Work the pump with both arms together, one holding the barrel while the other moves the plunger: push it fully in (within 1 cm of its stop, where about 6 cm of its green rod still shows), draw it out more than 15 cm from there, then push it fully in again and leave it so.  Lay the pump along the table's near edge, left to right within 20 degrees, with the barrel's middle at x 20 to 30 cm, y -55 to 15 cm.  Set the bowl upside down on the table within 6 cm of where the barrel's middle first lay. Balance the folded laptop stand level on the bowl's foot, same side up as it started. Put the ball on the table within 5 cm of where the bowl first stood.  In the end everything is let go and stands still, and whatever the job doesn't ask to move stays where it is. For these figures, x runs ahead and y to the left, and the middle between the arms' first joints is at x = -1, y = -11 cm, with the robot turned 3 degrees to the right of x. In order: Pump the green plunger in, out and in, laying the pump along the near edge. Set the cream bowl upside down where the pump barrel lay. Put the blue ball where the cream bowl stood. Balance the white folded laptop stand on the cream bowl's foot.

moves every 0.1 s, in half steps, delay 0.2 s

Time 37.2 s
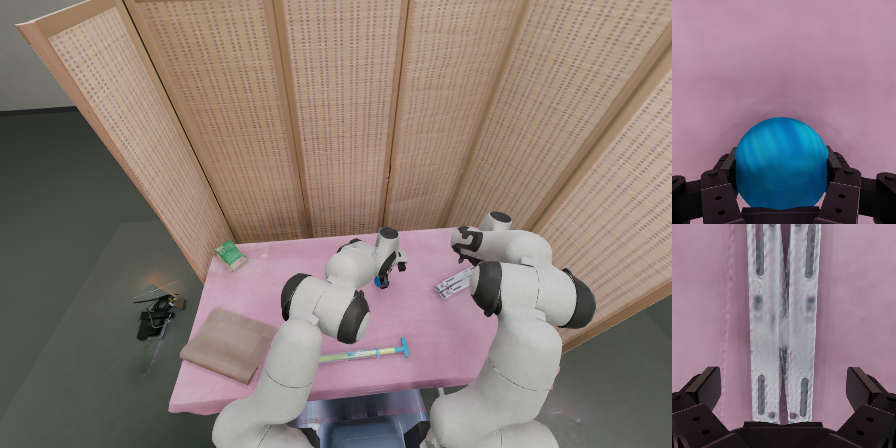C548 R634756416499600500546500411085e595632322 L540771413501600500510500400051e486649324

L499496497
L500496496
R497496498 L500496496
R497496498 L499496495
R497496498 L499496495
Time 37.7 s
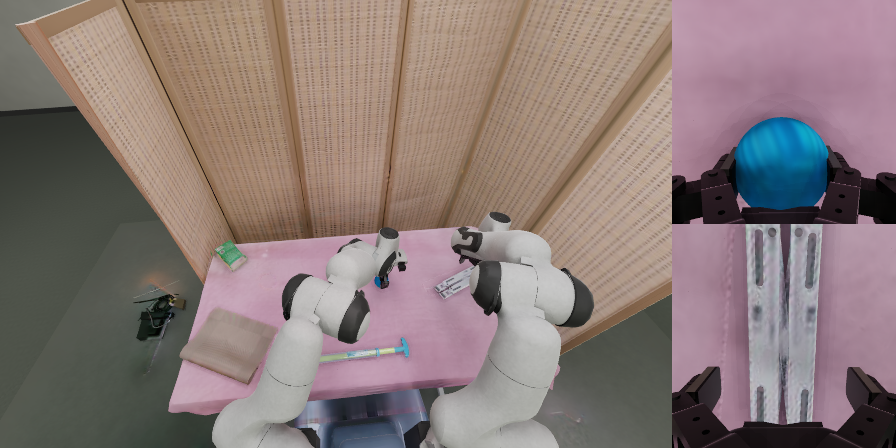C548 R635757417500600500546500411085e596633323 L540772414500600500510500401051e487650325

R498496496 L498496496
R498496496 L498496496
R499496497 L498496496
R499496497 L498496496
R499496497 L498496496
R499496497 L499496497
R498496496 L499496497
R499496497 L499498497
R498496496
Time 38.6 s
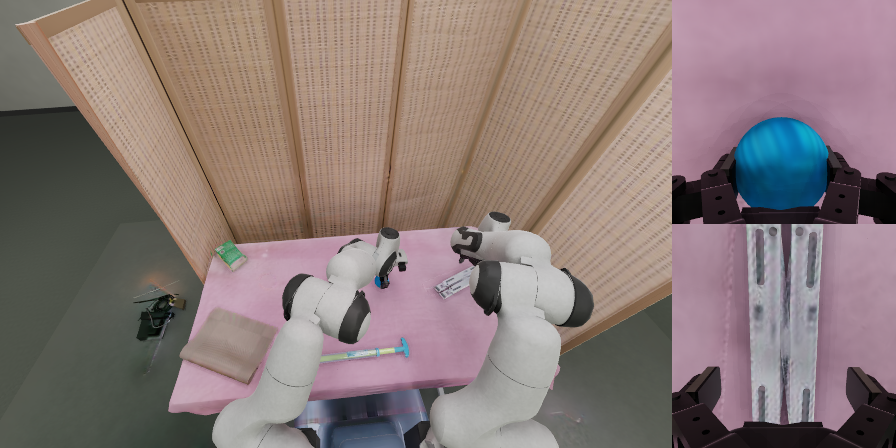C548 R635757417500600500545500411085e596633323 L540771414500600500510500400051e487650325

R498498496
R499498495
R499500495
R499500495
R499500495
R499500495
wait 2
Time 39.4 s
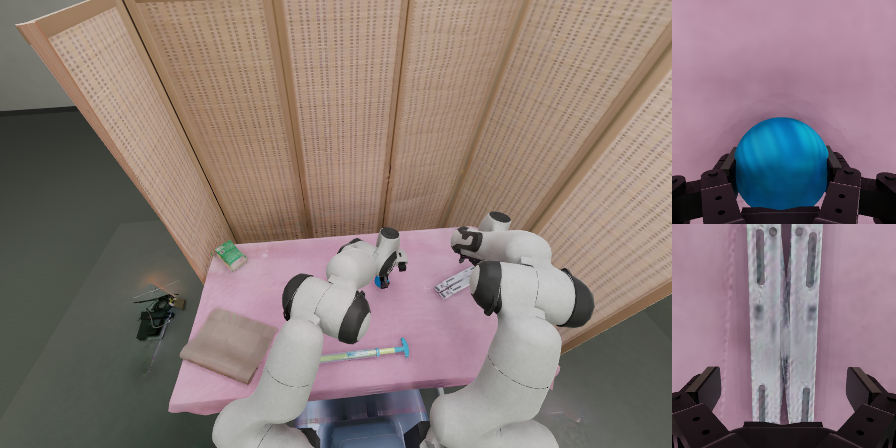C548 R635757417500600500545500411085e596633323 L540771414500600500510500400051e487650325

hold
hold
hold
R498518503 L500500500500500500534
R495536504 L500500500500500500534
R492566505 L500500500500500500534
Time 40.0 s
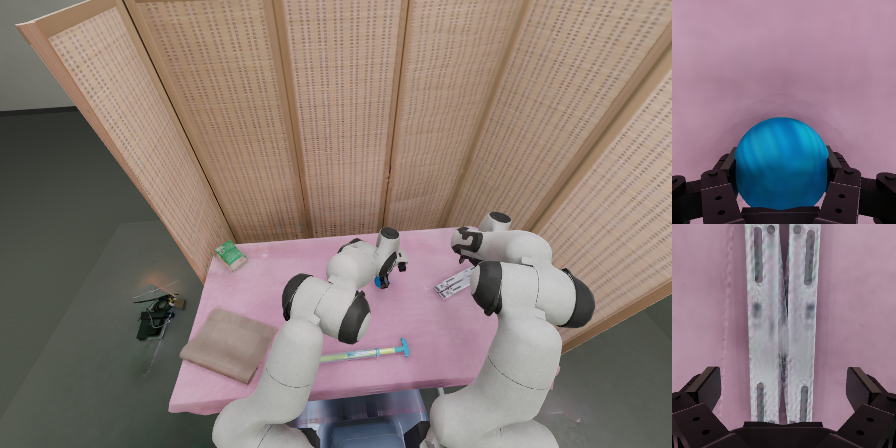C548 R635757416500600500545500411085e596633323 L540771413500600500510500400051e487650325

R489594510 L500500500500500500526
R493604515 L500476500500500500513
R496602519 L500454500
R500584519 L498410499
R503564523 L494376494
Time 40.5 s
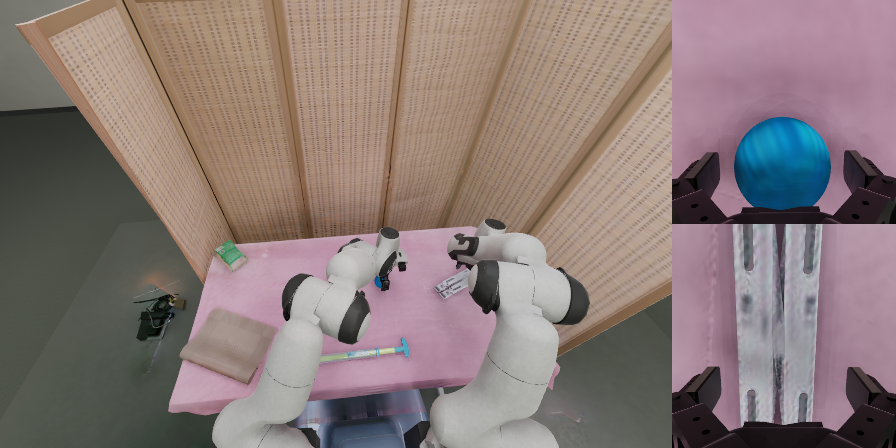C548 R633766414500600498546499411085e596636326 L540770414500600500510500400085e486649324

R504540524 L462366477
R505524526 L429370459
R503512523 L387412436
R501508517 L357452420
R500508516504500500460 L341482411495504497500
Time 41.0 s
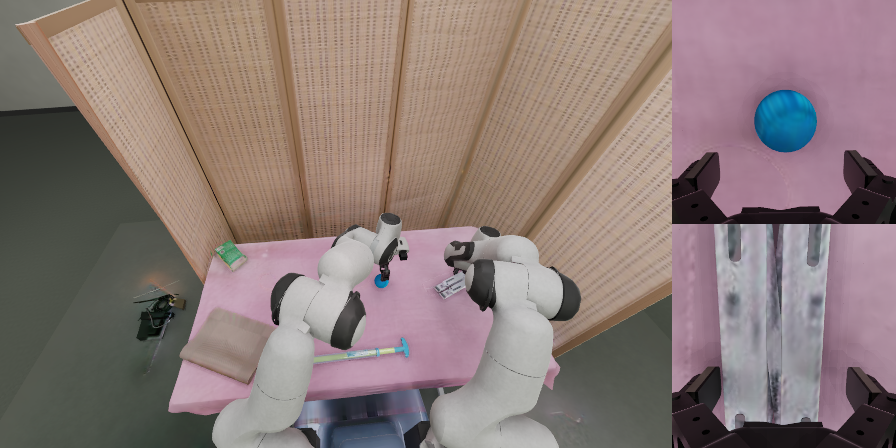C548 R633774413500600498546498411085e597640329 L536749413499600502511502401085e482638317

R500510516504500500460 L339494410496504495500
R500510516504500500460 L345496408497504493500
R501510514504500500460 L353490411500504493500
R502510513502502501460 L356486413500506493500
R502510513502502501460 L358482414501506494500
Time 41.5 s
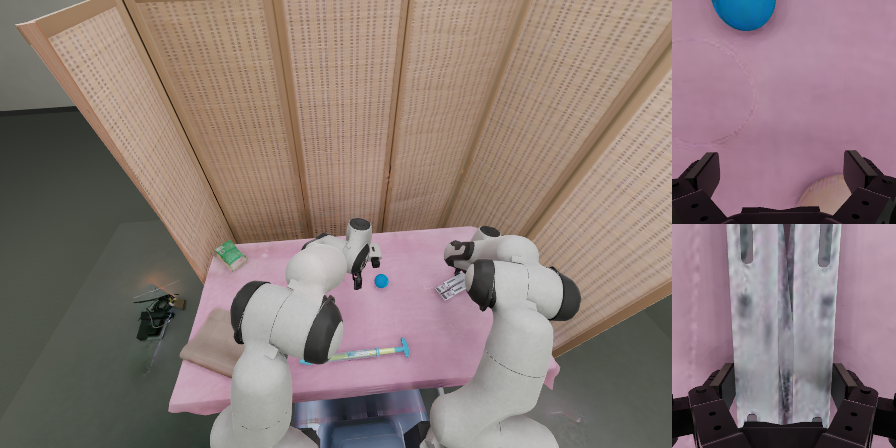C548 R633774414500600498546498411062e597640329 L506745399497600500512500401085e469623304

R502494513502502501460 L366482421501506494500
R502478513 L373482428502504492500
R502446513 L401484443502504492500
R499416509 L425486457502504492500
R498394503 L461490479503504495500
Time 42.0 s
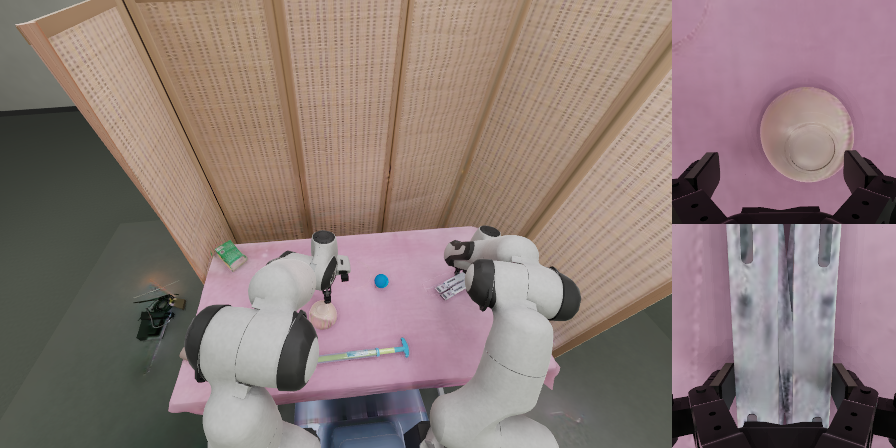C548 R633774415500600499546499411062e597639328 L478743384497600499512499401085e460614290

R498382496 L489492495503504495500
R498396492 L503496507503506495500
R497416489 L505496510503506495500
R499448486 L507498511502506497500
R500472484 L507496511502506497500
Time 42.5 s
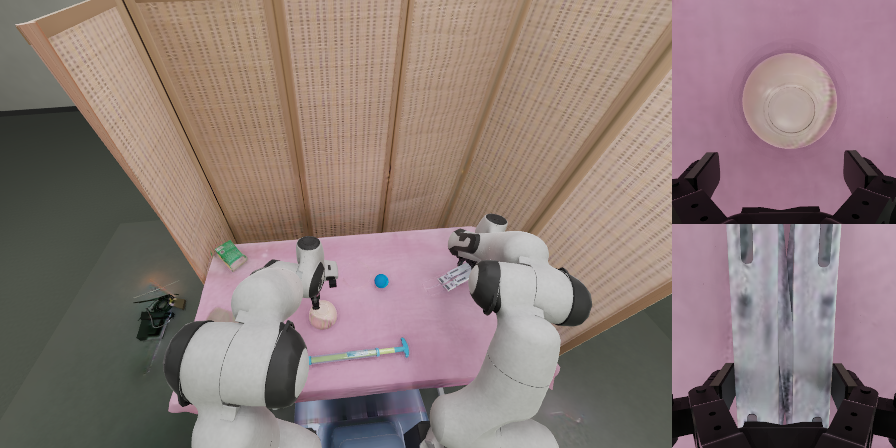C548 R633758417500600501546501411062e595633324 L470742379498600499512499401085e456612283

R500488484 L506498509
R500492484 L505498508
R502492485 L500498507
R503490488 L499498506
R501490491 L499498506
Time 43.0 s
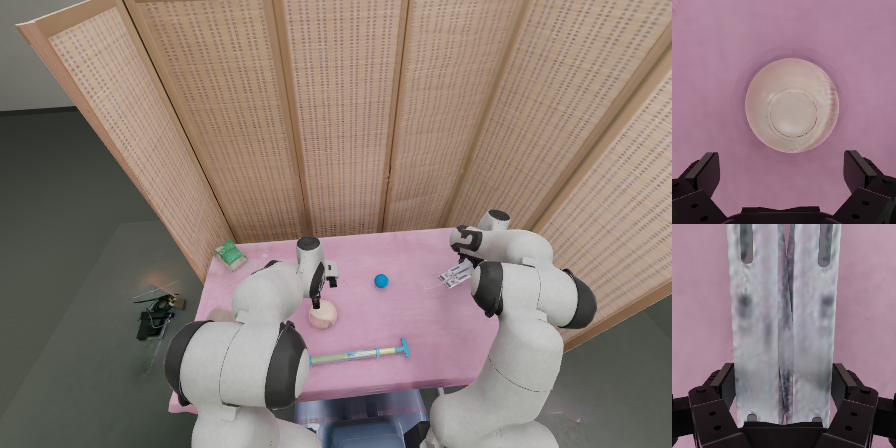C548 R633754417499600500546501411062e595631322 L471742379500600500509500400085e456612283

R499490495 L500500504
R497494498
R497498498
hold
hold
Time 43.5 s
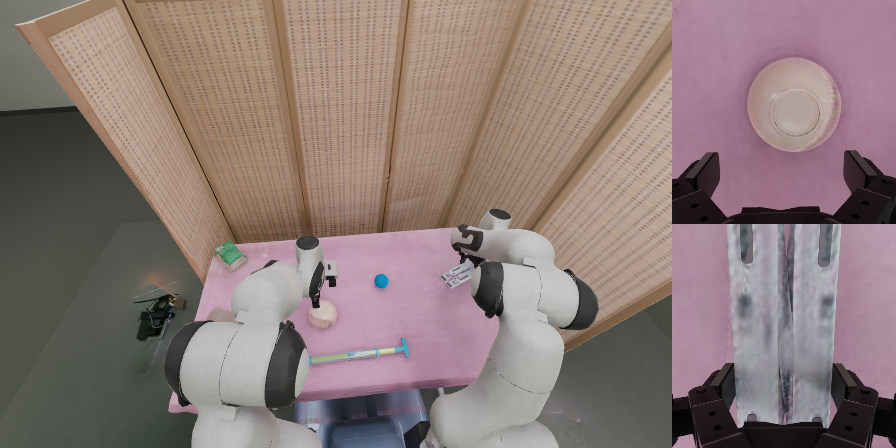C548 R633753416500600499545499411062e595631321 L471741380500600500509500400085e456612283

hold
hold
hold
hold
hold
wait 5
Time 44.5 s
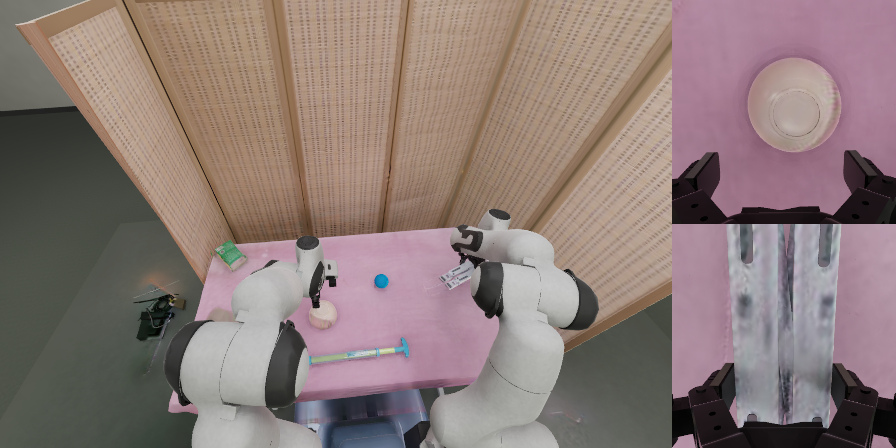C548 R633753415500600499545499411062e594630321 L471742380500600500509500400085e456612284

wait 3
R478500498 L480494495
R457500493 L461490491
R415500481 L423482481
R380498467 L391474471
R351496457 L363464459
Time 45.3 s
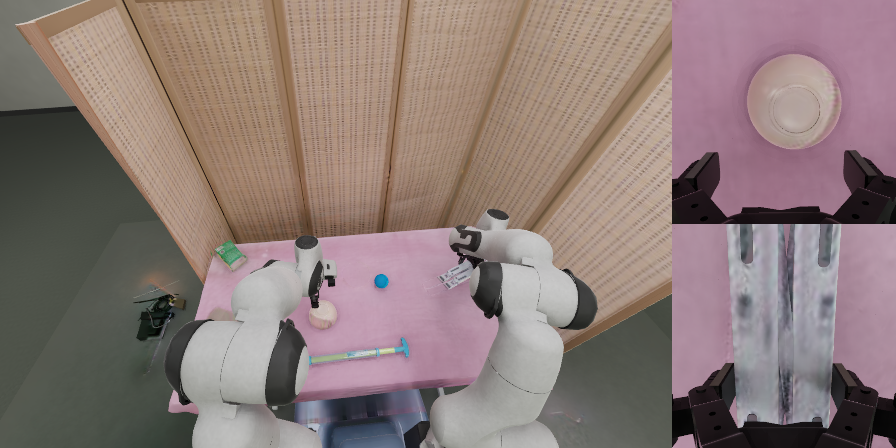C548 R630753415500600499545499411062e593630320 L469742380500600499510499400085e456612284

R336492447 L351458449
R334490442 L349454441
R339488442 L351454438
R344488441 L353456437
R348490443 L355458438
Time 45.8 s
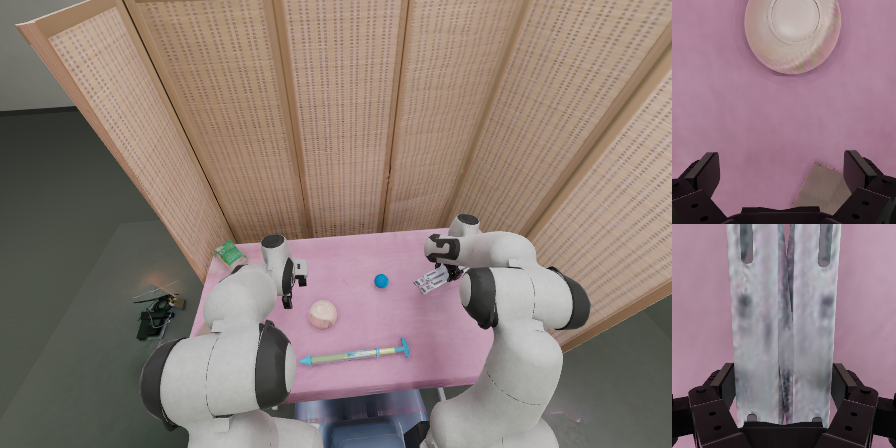C548 R602754410500600499546499411062e585625316 L443738377501600498511498401085e451611279

R348492446 L366464440
R347492447 L377466444
R349494448 L404472454
R348492450 L427476463
R350492451 L459482475
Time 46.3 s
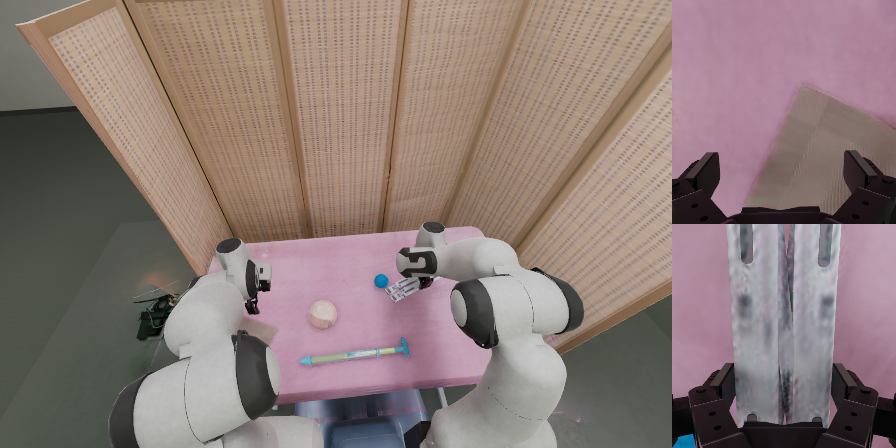C548 R571754401500600498546499411062e576620309 L416732369501600499511499401085e447610271

R350492454 L481486481
R352494455 L494488487
R352494455 L497490486
R351494457 L498490487
R352496459 L498490487
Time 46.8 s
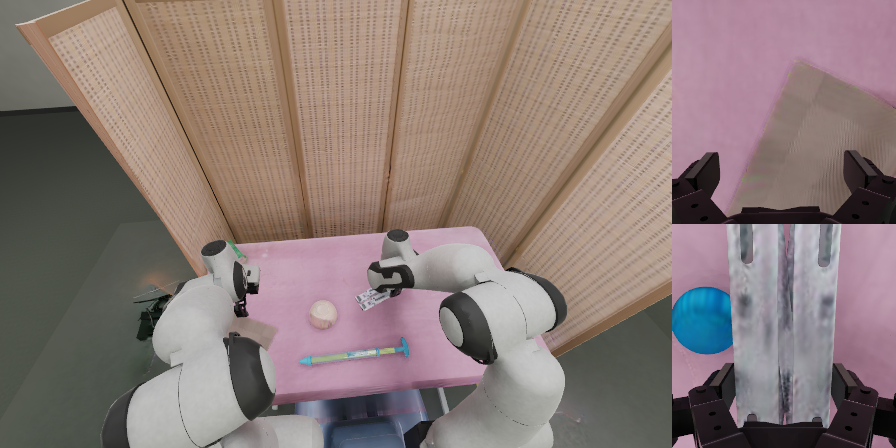C548 R540753393500600499546499411062e568619305 L409730367502600500511500401085e446610270

R350496463 L500490488
R346498468 L502492489
R344502471 L503496490
R342508475 L503502490
R342512475 L504504493
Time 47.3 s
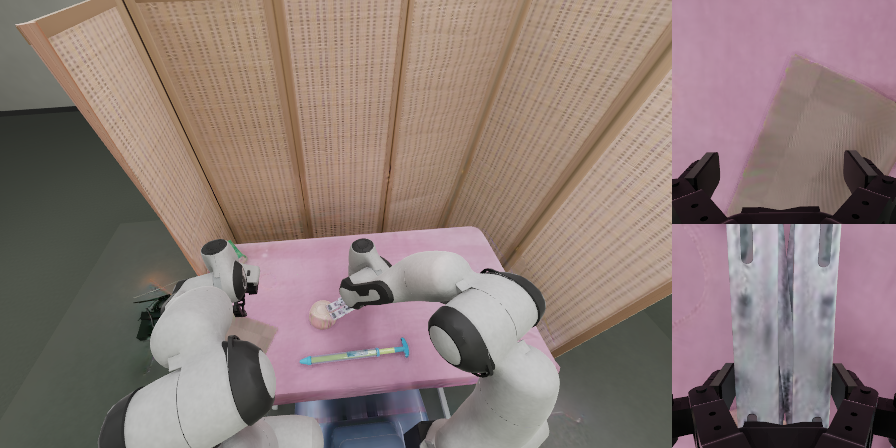C548 R510752383500600501546501411062e561619303 L408729366500600500509500400085e446610268

R341514476 L504504498
R365528484 L501502503
R388540488 L501502505
R433550499 L500502507
R467554508 L499502506
